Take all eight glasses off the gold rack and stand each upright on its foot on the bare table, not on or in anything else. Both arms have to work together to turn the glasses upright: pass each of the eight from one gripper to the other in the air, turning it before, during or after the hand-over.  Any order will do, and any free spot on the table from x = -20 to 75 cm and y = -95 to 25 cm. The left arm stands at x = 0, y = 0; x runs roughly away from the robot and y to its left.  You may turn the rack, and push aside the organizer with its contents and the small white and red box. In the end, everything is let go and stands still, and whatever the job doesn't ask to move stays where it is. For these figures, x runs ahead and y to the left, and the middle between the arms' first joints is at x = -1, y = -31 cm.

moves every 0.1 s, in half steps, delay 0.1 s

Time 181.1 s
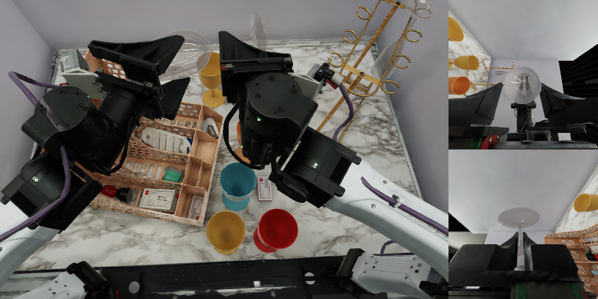C566 R503587336496501600502600499009 L483590329537502593500400502087

L503482516
L502480510
L497482505
L494482499
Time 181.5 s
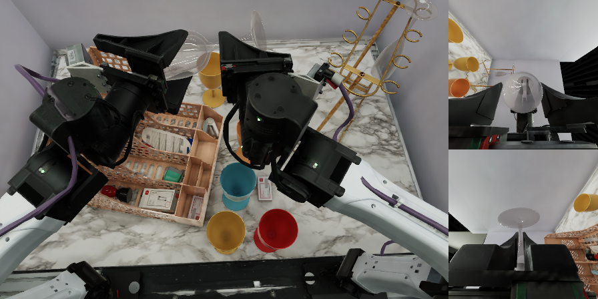C566 R503587336496501600502600499009 L484590331536502593501400502087

L494482499
L494482499
L494482499
L496484499
L496492499
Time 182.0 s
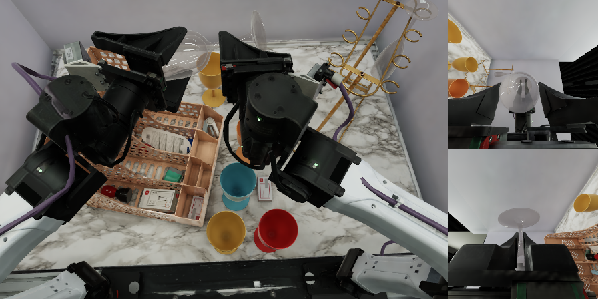C566 R503587336496501600502600499009 L484588331536501593500400501087

hold
L500506500
hold
hold
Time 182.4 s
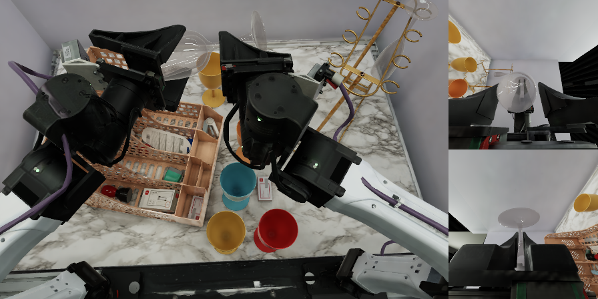C566 R503587336496501600502600499009 L484588331536501593500400501087

hold
L500500500500500500460
L500500500500500500460
L500500500500500500460
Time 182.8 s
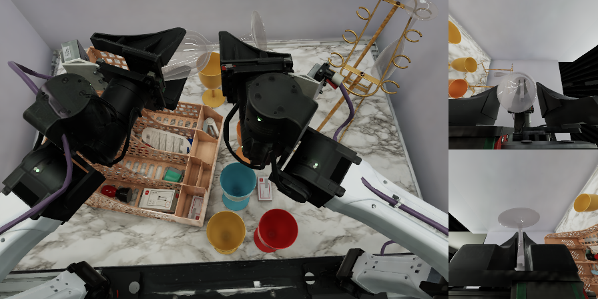C566 R503587336496501600502600499009 L484588331536502593501400502074

L500500500500500498460
L500500500500500498460
L500500500500500498460
R500500500500500500521
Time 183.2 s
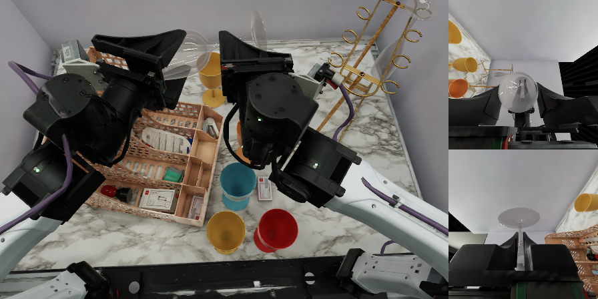C566 R503587336496501600502600500009 L484588331536502593501400502071

R500500500500500500521
R500502500500500500519
R500506500 L500496500
R497510503 L500494500
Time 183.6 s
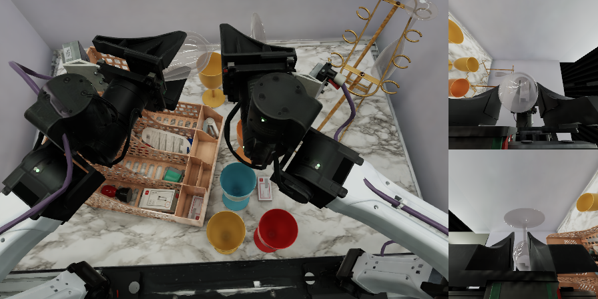C566 R504585335496499600500600501028 L484589331536503593501400503071

R497512503 L500494500
R497512503 L500494500
R499512476 L500494500
R499512449 L500494500
R508516425497500495500 L500494500
R524512415499504494500 L500494500
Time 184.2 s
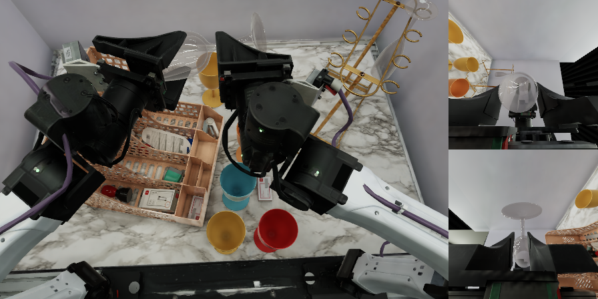C566 R502586331493500600501600500028 L484589331536503593501400503071

R537512426498508492500 L500494500
R557530452500510484500 L508504500501502506490
R570550476503510475500 L514514499503504514490
R578566491503508467500 L520520500502506520490
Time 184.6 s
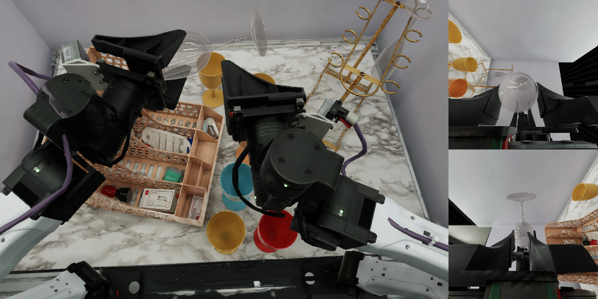C566 R506587318490499600501600501028 L484588331536502593501400502071

R579562495505506468500 L528530498502510528490
R580552499507502468500 L534536498503512534490
R574552500508500470500 L540540495504514538490
R568554503507498466500 L547540490505516542490
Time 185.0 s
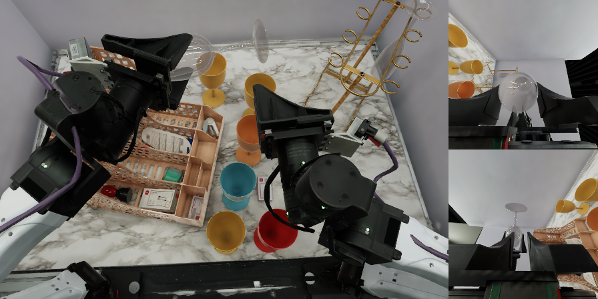C566 R519597316493498600513599502028 L486592332536505593510401501071

R564556504509496465500 L550540485505518542490
R559560507508494463500 L549538483505520542490
R559560509508492461500 L549538483506520544490
R558556514507492459500 L549536481506520544490
